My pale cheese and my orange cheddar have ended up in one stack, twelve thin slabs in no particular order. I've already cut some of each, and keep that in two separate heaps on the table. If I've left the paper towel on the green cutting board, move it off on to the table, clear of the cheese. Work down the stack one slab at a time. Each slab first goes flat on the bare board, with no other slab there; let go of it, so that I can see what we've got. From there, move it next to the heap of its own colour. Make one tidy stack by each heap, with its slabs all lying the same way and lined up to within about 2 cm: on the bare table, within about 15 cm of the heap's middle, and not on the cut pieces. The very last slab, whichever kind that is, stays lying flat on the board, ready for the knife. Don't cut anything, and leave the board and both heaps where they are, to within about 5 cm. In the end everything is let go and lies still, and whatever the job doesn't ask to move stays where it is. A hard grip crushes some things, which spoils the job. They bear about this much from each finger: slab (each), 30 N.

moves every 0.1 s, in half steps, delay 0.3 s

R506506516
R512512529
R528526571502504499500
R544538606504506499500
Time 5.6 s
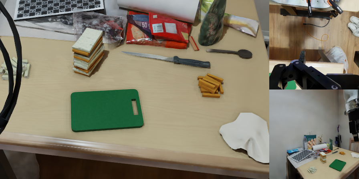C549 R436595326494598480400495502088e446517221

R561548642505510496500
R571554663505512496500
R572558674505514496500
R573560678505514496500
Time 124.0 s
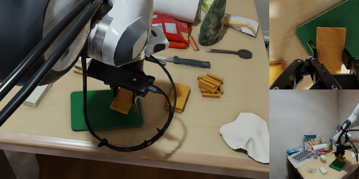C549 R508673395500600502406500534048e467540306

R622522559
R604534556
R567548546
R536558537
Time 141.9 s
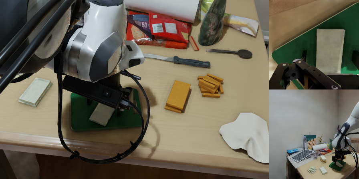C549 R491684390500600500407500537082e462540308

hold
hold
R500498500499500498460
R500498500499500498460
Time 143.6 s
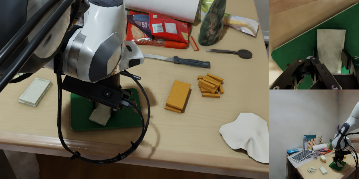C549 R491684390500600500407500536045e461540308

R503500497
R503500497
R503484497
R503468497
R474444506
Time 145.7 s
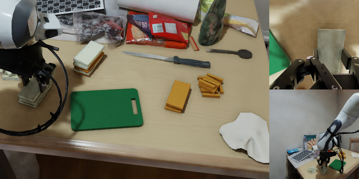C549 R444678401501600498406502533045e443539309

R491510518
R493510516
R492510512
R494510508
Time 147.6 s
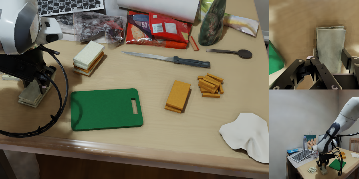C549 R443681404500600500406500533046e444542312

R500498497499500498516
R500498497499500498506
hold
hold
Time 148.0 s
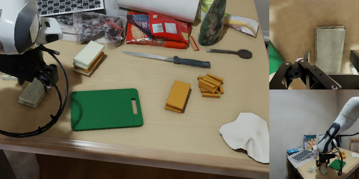C549 R443681404500600500406500533079e444542312

R503498497
R503498497
R503498497
hold
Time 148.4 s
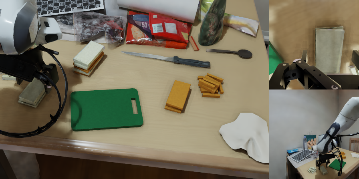C549 R442681404500600500406500533082e444542312

hold
R502480499
R500464500
R522436520500502500500
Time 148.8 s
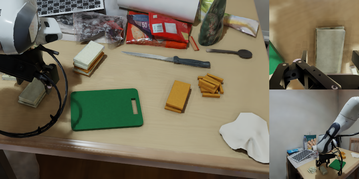C549 R443681404500600500406500533082e443542311

R543414539500504500500
R581420573500508500500
R608436598501512502500
R626464614500514503500
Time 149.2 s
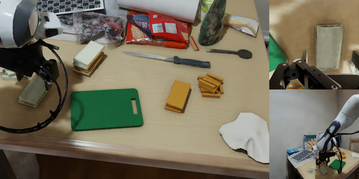C549 R444676405501600499406501534082e444541310

R632490627500512503500
R620522629501508504500
R606542627501506504500
R571570600
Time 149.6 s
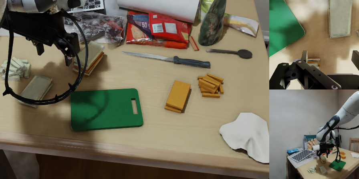C549 R459662416502600500409502542082e448542311

R543590576
R517588551501496504500
R505576535501496504500
R502550527502496506500
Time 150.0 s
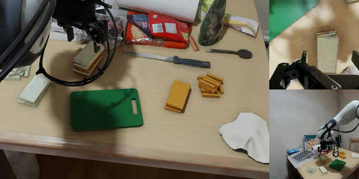C549 R475664429502600499412502547082e454554319

R501528523502496506500
R503516519502496506500
R502514514502496506500
R502516512502496506500
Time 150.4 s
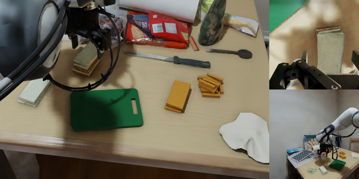C549 R476673433503600498412503547082e455562323

R503520510502496506500
R503518510502496506500
R502514509
R501508507
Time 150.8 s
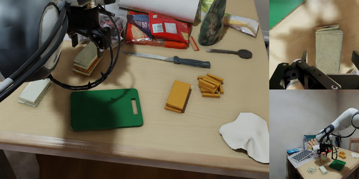C549 R476672434502600499412502547082e456563324

R497502505
R495498504
R497496503
hold
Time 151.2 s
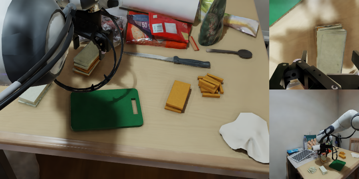C549 R477675434500600499411500546082e457565325

hold
hold
hold
R502500499500500500460
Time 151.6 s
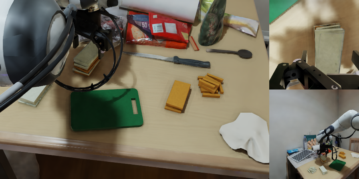C549 R476675435499600500411500545082e457566325

R502500499500500500460
R502500499500500500460
R500500497500500500466
R499500498500500500476
R499500498499500498486
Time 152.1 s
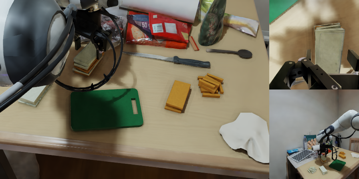C549 R476675435499600500411500546063e457566325

R499500498499500498487
R499500498499500498488
R499500498499500498488
hold
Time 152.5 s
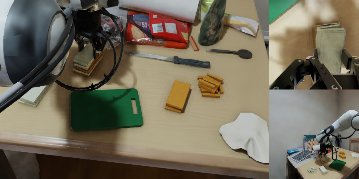C549 R476675435500600500411500546046e457566325

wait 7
R500488497
R500476497
R500460497
R505444496
R508442494
R510448494
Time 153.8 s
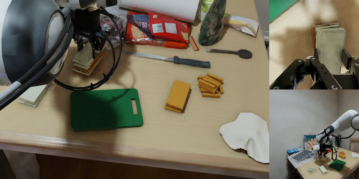C549 R476674435500600500411500545046e456565324

R511464491
R511478491
R511488491
R511490491
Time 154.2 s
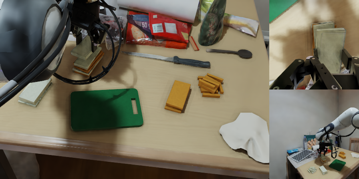C549 R475668436500600500411500545046e456563324

R511490491
R511490491
R509490492
R506490495
R502494496
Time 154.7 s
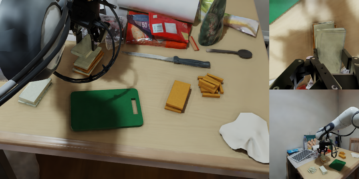C549 R475667436500600500411500545046e456562323

R500496497
hold
hold
R500504497
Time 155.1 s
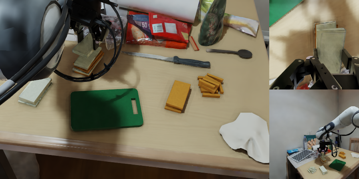C549 R476666435500600499411501545046e456562323

hold
hold
hold
hold
